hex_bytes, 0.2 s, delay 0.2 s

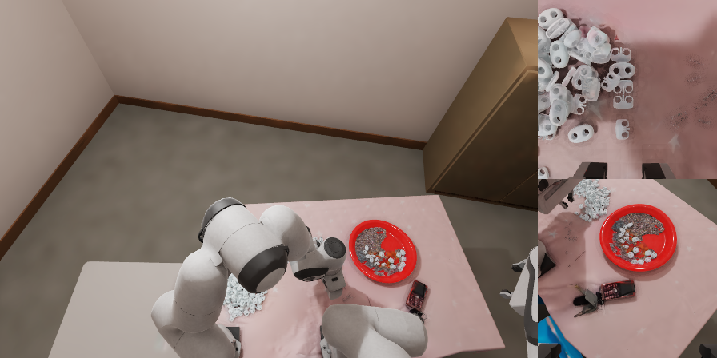R 642 829 227, -24 95 21, 66 0 75, 78. L 184 1146 338, 0 100 0, 29 0 -96, 20. Camera 1199, -2 82 57, 100 2 0

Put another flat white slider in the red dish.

8008008008008008000007FD7FE801800800800BAC
